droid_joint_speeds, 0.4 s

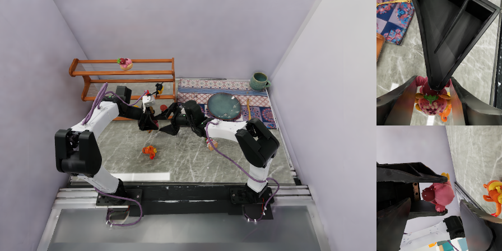R joints 42 109 64 23 -26 90, 309 122 169, 31 89 -33, -27 -25 -93, 75. L joints -6 95 70 -49 61 53, 308 142 166, 6 -89 -46, -95 -20 26, 49. Camera -122 8 859, 52 -2 -86, -2 -100 2

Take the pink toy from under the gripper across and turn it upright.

[0.04, 0.07, 0.07, 0.01, 0.04, 0.02, 0.15, 0.00, 0.00, 0.00, 0.00, 0.00, 0.00, 0.93]
